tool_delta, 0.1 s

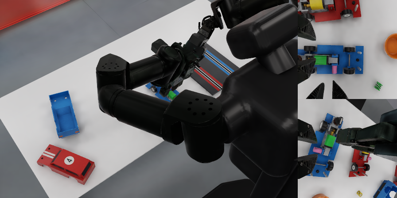R 105 1092 985, -50 77 -39, -81 -25 53, 23. L 69 1095 904, -14 98 16, 74 0 67, 39. Camera 1170, -1 78 62, 100 1 0

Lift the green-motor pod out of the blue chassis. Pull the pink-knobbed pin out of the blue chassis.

R495500505499505509500 L500516503500502501501
